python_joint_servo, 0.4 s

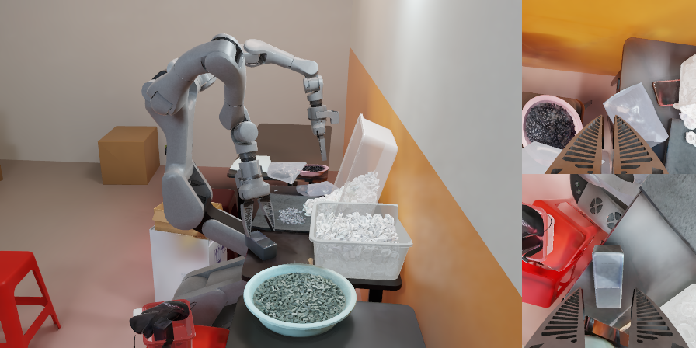R joints 53 -32 -159 -153 38 -54 24, 334 -284 72, 20 -27 -94, 81 58 0, 83. L joints -41 52 146 -75 -144 58 20, 557 384 125, 17 -6 -98, 9 -99 8, 17. Camera 492 -1764 819, -10 93 -34, 99 10 0
right.servo_j([0.932, -0.563, -2.779, -2.672, 0.660, -0.939, 0.421])
right.gripper.move(0.083)
left.servo_j([-0.709, 0.910, 2.554, -1.309, -2.516, 1.020, 0.351])
left.gripper.move(0.017)

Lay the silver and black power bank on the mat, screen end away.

right.servo_j([0.816, -0.545, -2.757, -2.638, 0.658, -0.992, 0.365])
right.gripper.move(0.084)
left.gripper.move(0.018)
